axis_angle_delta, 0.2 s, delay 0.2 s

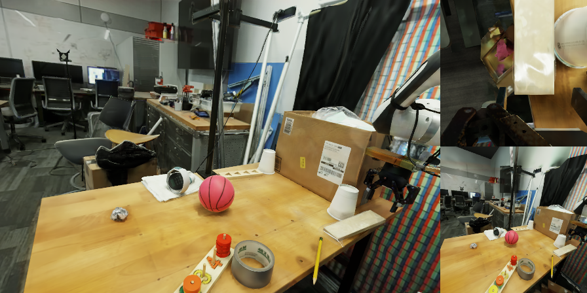R 360 -371 81, 3 18 -98, 98 -18 -1, 70. Camera 131 433 418, 80 -53 -30, -52 -85 10

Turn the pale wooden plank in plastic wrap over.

position: 0.1 0.7 -3.7; rotation: -0.66 0.14 0.73 0.7; gripper: 7.0
